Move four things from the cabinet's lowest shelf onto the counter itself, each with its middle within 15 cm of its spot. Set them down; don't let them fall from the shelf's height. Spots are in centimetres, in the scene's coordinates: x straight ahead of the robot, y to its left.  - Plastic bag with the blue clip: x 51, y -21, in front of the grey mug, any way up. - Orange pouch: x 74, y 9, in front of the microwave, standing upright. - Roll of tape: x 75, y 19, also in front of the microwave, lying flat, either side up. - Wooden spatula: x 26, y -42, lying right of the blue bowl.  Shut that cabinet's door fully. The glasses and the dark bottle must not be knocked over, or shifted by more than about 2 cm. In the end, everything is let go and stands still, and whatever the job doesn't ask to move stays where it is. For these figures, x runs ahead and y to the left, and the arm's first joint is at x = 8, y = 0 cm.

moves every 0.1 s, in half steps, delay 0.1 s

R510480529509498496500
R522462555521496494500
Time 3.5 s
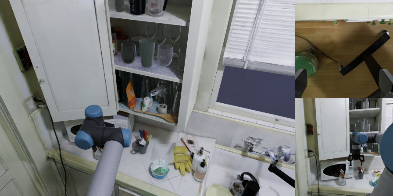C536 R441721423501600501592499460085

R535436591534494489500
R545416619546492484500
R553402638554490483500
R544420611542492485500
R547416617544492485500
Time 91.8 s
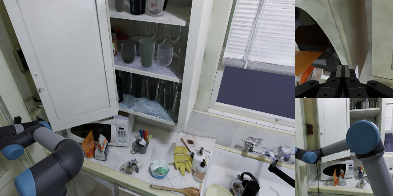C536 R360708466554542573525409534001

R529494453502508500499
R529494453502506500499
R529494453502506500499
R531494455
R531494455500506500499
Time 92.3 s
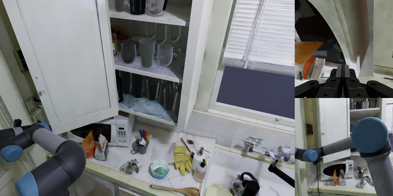C536 R363708460557542571526409533001

R533496454500506500499
R531496455500506500499
R533496454
R534496456500506502499
R534496456
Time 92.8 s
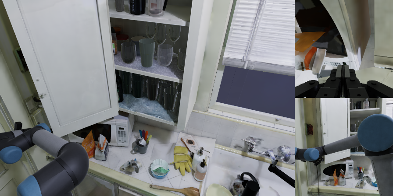C536 R367708453559542569527409533001

R536496456
R534496458500504500499
R536496458
R536498458500504500499
R536498458
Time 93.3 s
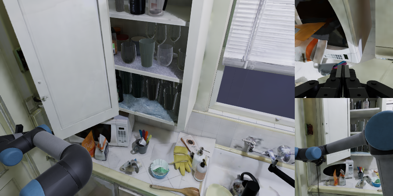C536 R372708448560543568528409532001

R538498457
R537498460502504500499
R539498459
R539498461
R539498461500504500499
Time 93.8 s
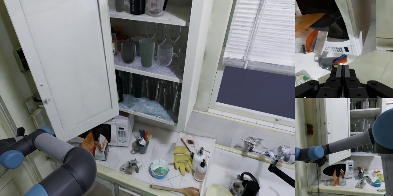C536 R376708442561542567528409532001

R541496461
R541496463
R541498463
R542498465500504500499
R544498464
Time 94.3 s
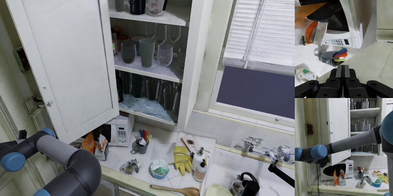C536 R382708437562542566528409531001

R544498464
R544498464
R544498466
R544498466500504500499
R546498468
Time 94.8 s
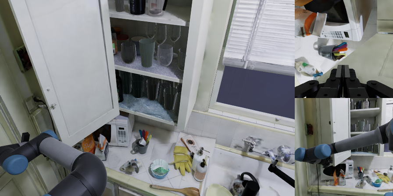C536 R387707432563542565529409531001

R546500468
R546500468
R547500470
R547500472502504500499
R549500471
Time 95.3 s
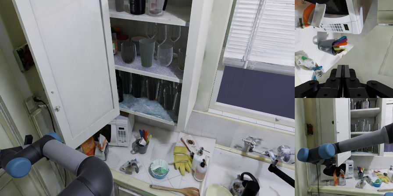C536 R393707427563542565529409531001

R550500473
R550498473
R550498475500504500499
R550498477
R552498477
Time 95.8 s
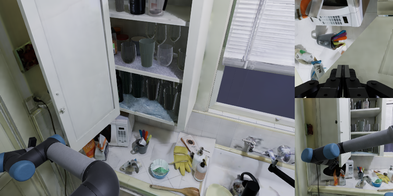C536 R399707424564542564529409530001

R553500479500504500499
R553500479
R553500481
R554500485500504500499
R554500487
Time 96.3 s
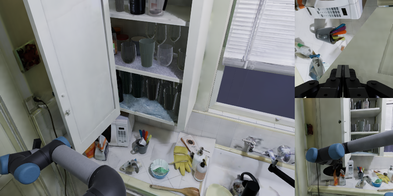C536 R406707421565542563530409530001

R555500489
R553498489502504500499
R554498493
R554498495
R555500499
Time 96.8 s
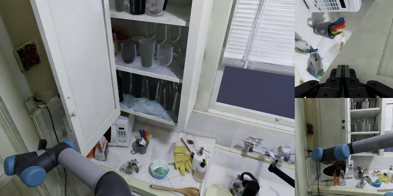C536 R414707419566542562530409529001

R555500499500504500499
R555500501
R554500503
R554500505
R555500507
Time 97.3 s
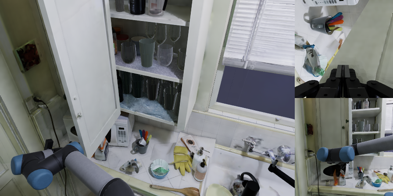C536 R421707420567542561531409529001

R555500509
R553500509
R553500511
R552500514
R552498516
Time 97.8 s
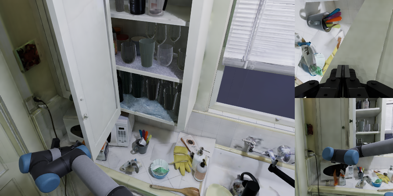C536 R428707421567542561531409529001

R552500516
R550500516
R549500518
R549500518500498500499
R549500520
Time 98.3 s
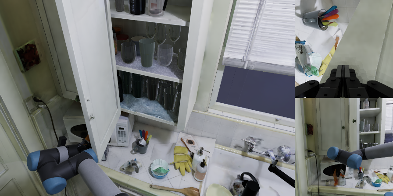C536 R435707424567542561531409529001

R549500520
R547502521
R547502521
R546502523
R546502523
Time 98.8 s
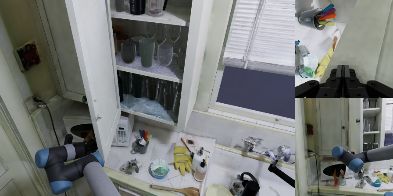C536 R441707428566542562531409529001

R546502523502498500499
R546502523
R544502526
R542502526
R543502528
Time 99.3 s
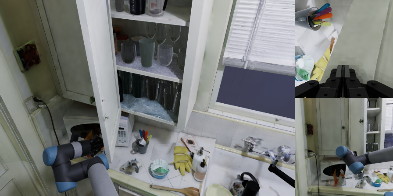C536 R448707432566542563530409529001

R541504530
R541504530
R539504533
R538504533
R536504535
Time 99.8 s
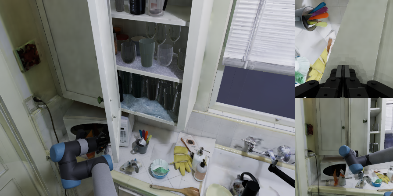C536 R453707437565542563530409529001

R534504536498502500499
R534504536
R532504536
R532502538500504500499
R531500539
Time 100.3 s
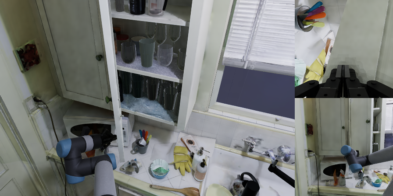C536 R458707442566542562530409529001

R531500541
R531500539
R531500539
R531498539
R529498541500504500499
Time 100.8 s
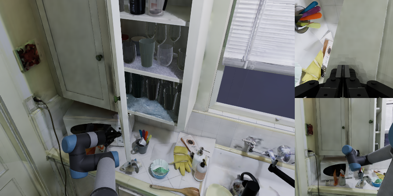C536 R462708448566542562531409529001

R529498541
R529498541
R529500541
R529500541
R529500541
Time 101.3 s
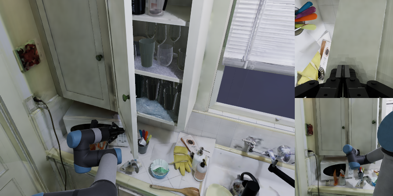C536 R466707454567542561531409529001

R529500541
R527498541
R529498541
R529498541
R529498541
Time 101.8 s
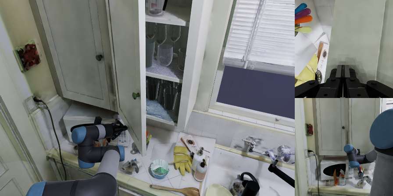C536 R470707461567542561531409529001

R531500541
R531500541
R532500538
R534500536500498500499
R536498535
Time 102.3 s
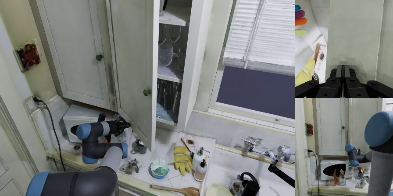C536 R474708467567542561531409529001

R538498535
R538498533500498500499
R536498533500496500499
R533500532
R531500530
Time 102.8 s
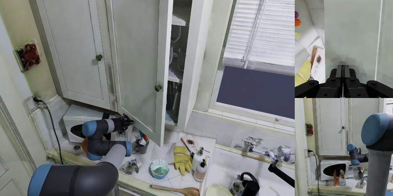C536 R479707472566542562530409529001

R528500529500496502499
R526500525
R523498524
R521498520
R518498519
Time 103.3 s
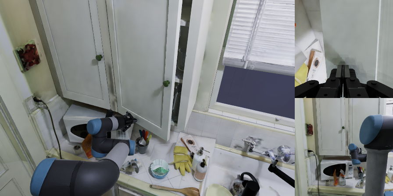C536 R482708476565543563530410530001

R516498517502498500499
R515500515
R513500516
R511500514
R511500512
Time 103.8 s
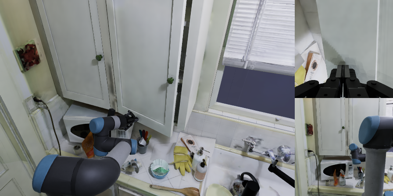C536 R484707479564542564530409530001

R510498510
R510498510
R508498509500498500499
R508498509
R508500507
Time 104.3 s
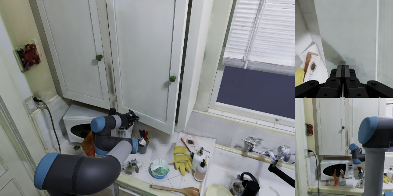C536 R485707481564542565530409530001

R508500507
R508500507
R508500507
R508500507
R508500507
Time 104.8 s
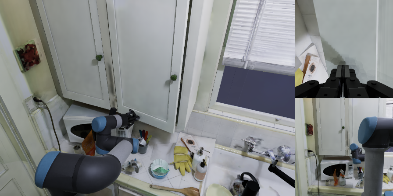C536 R486708482563542565529409530001

R508498507
R508498507
R507498505
R505500503
R504500501
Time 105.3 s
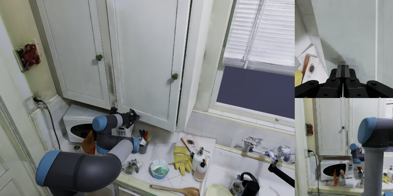C536 R486707483563542565529409530001

R504500501
hold
hold
hold
hold
R500500502
